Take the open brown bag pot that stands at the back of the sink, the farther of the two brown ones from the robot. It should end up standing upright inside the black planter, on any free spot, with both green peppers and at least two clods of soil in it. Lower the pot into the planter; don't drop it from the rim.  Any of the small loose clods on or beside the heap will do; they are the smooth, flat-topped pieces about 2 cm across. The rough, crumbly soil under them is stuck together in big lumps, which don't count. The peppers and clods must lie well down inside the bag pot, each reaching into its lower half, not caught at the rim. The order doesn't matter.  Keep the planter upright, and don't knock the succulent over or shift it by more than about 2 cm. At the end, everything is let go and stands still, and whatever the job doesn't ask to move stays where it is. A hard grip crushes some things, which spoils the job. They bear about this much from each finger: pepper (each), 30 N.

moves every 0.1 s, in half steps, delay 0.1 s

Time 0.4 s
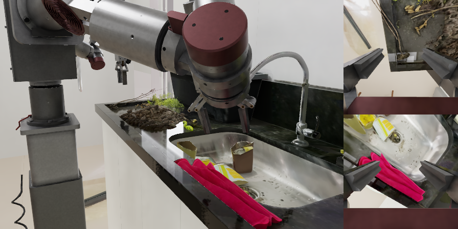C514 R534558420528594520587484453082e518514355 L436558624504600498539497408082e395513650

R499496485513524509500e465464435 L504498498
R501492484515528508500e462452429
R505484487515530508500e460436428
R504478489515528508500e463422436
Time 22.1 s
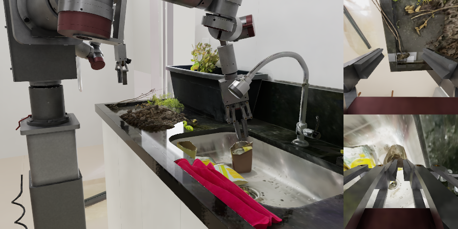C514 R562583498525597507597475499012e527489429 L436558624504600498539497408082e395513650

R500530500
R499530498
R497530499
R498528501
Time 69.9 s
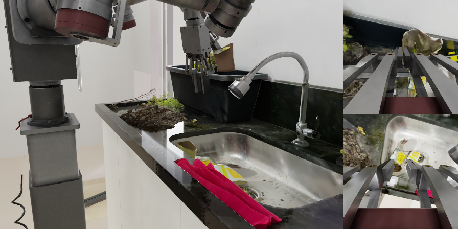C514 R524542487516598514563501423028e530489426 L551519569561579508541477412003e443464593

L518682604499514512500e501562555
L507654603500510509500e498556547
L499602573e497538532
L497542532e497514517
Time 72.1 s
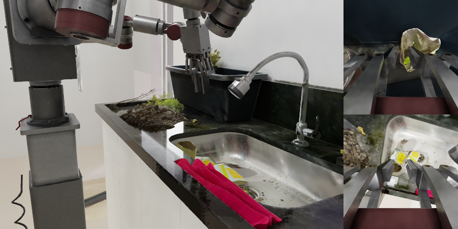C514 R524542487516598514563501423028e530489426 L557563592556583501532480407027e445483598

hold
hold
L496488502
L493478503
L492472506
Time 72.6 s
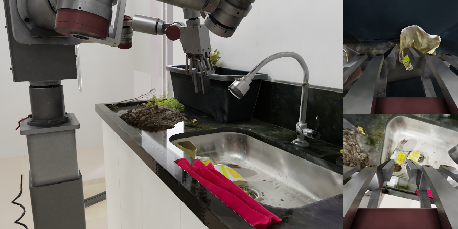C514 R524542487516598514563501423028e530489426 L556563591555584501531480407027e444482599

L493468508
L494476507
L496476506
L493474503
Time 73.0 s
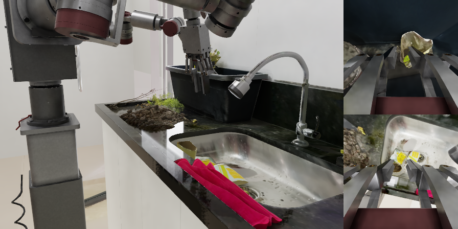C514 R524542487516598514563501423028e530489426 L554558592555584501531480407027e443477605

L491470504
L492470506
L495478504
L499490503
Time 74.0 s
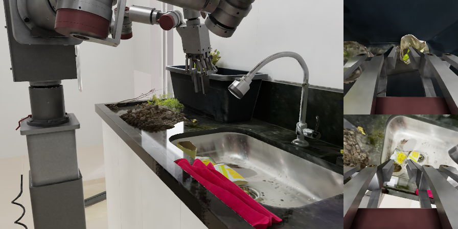C514 R524542487516598514563501423028e530489426 L551551592555584501532480407027e441470609

L452396478505502502500e476426520
L440380480509500500500e468418522
L432376488512500497500e461416525
L436390495513500494500e458426524
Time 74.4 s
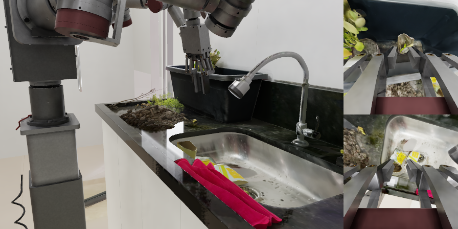C514 R524542487516598514563501423028e530489426 L539531587553585505532485406027e436457613

L449408504511500495500e464442517
L467440505507500497500e476464509
L487476501e489486505
L499492503
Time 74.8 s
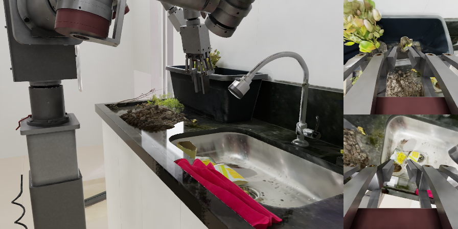C514 R524542487516598514563501423028e530489426 L530515587555583510532490406027e430446616

hold
hold
hold
hold
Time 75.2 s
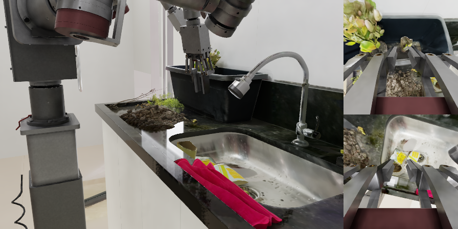C514 R524542487516598514563501423028e530489426 L530515587555583510532490406027e430446617

hold
hold
hold
hold
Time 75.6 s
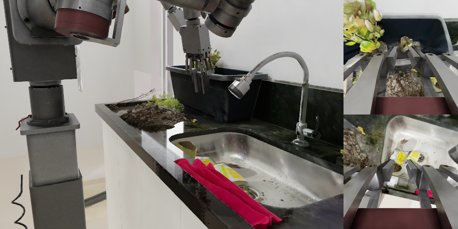C514 R524542487516598514563501423028e530489426 L530515587555583510532490406027e430446617

hold
hold
hold
hold
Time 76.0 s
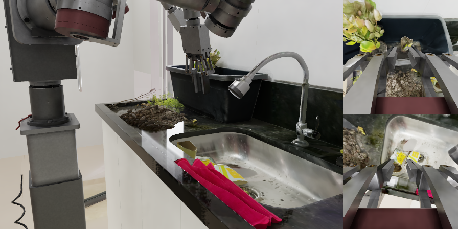C514 R524542487516598514563501423028e530489426 L530515587555583510532490406027e430446617

done
